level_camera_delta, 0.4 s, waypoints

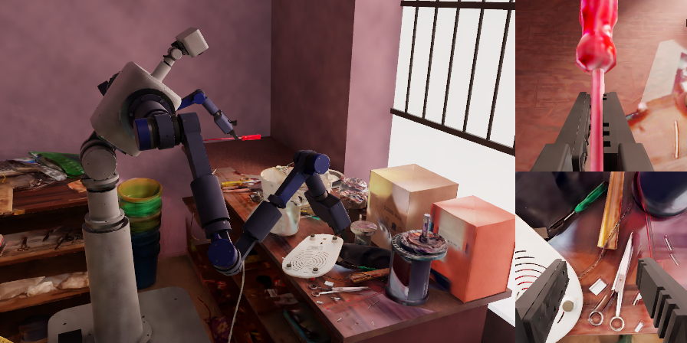R 250 679 1310, 45 89 13, 39 -6 -92, 38. L -108 676 2356, 61 79 9, 12 2 -99, 6. Camera 849, 0 34 94, 100 0 0

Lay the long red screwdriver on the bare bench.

R485551450502532520498 L490584581498476500494
